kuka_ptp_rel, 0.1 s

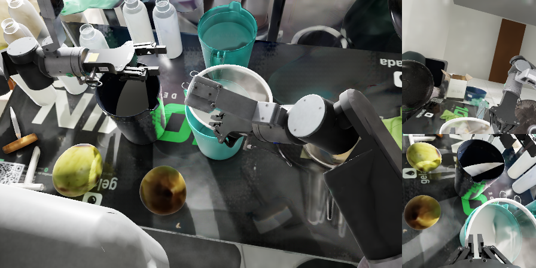R joints 3 61 -13 -127 13 33 56, 342 -119 266, 27 62 -74, 96 -14 23, 5. L joints -44 53 73 -92 -77 -13 -47, 412 11 338, 15 -99 8, -96 -12 24, 59. Camera 46 -194 864, 40 15 -90, 23 -97 -6

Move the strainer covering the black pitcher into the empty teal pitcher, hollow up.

R: PTP_REL {A1 0.77, A2 -0.54, A3 -2.18, A4 -0.18, A5 -2.05, A6 0.97, A7 -0.51}
R: GRIP(0.0)
L: GRIP(59.4)
